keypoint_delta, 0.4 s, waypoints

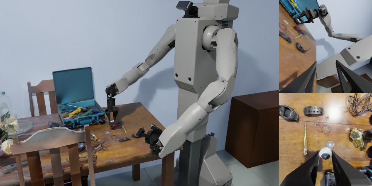R -197 795 1615, 4 96 -26, -92 -7 -39, 34. L 70 717 1341, -16 -12 98, 46 -89 -3, 52. Base. Head -23 60. Camera 894, 0 34 94, 100 0 0

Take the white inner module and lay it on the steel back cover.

R476509496496504531508510534 L500500500503497500498505500 B500500500 E500499
